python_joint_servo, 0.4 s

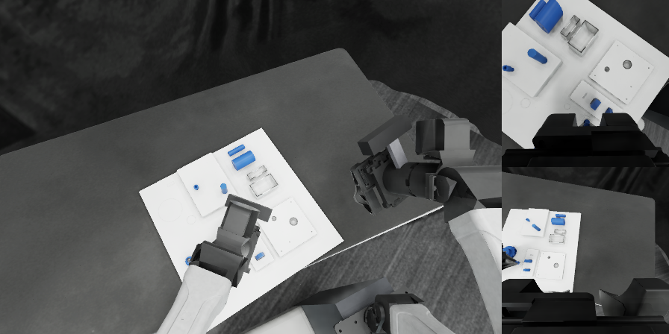R joints -24 67 65 -59 -18 -29, 239 -316 173, 54 11 -83, 18 -98 -1, 60. L joints -46 103 69 -34 0 0, 256 -17 37, 26 -28 -92, -73 -69 0, 10. Camera 147 0 762, 38 -18 -91, -43 -90 0
right.servo_j([-0.410, 1.166, 1.130, -1.034, -0.320, -0.505])
right.gripper.move(0.060)
left.servo_j([-0.807, 1.802, 1.209, -0.585, 0.006, 0.008])
left.gripper.move(0.010)

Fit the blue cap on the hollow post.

right.servo_j([-0.310, 1.261, 1.170, -1.005, -0.314, -0.550])
right.gripper.move(0.059)
left.servo_j([-0.806, 1.809, 1.213, -0.592, 0.005, 0.007])
left.gripper.move(0.030)
